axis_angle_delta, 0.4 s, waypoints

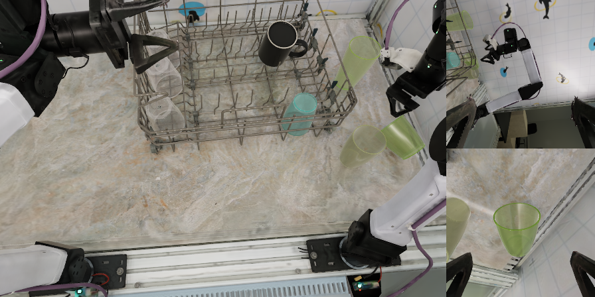R 300 -461 149, -7 -14 -99, 51 -86 8, 95. L 301 51 392, 7 -100 0, -16 -1 99, 95. Camera -48 -4 686, 44 -4 -90, -8 -100 0

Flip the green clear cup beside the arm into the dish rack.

right position: -1.1 -0.7 -2.6; rotation: -0.20 0.94 0.28 6.7; gripper: 9.6
left position: 0.0 0.0 0.0; rotation: -0.03 0.55 0.83 0.5; gripper: 9.5
